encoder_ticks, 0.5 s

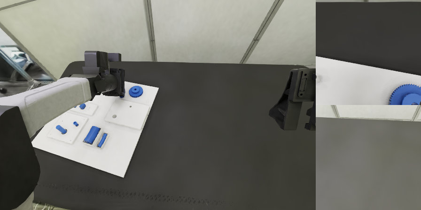R joints 1 71 72 -41 0 0, 338 -246 238, 76 1 -65, 2 -100 0, 73. L joints -3 129 95 -10 0 0, 565 217 36, 71 -5 -70, -6 -100 0, 36. Camera 161 7 526, 57 8 -82, 4 -100 -6
2056,2861,2863,1584,2050,2045,73,2010,3516,3129,1930,2052,2049,36

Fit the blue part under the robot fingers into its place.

2056,2861,2863,1584,2050,2045,74,2008,3523,3125,1942,2049,2049,35
